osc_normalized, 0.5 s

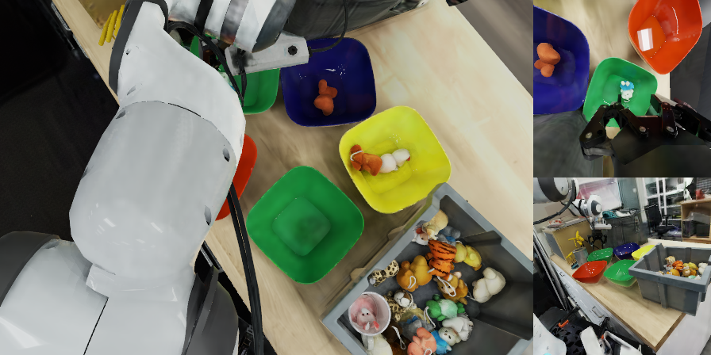R 647 234 139, -24 14 -96, -77 57 28, 66. Camera 394 -31 863, 15 11 -98, 58 -82 0

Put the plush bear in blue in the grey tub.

[0.002, 0.051, -0.088, 0.003, 0.001, 0.001, -0.50]
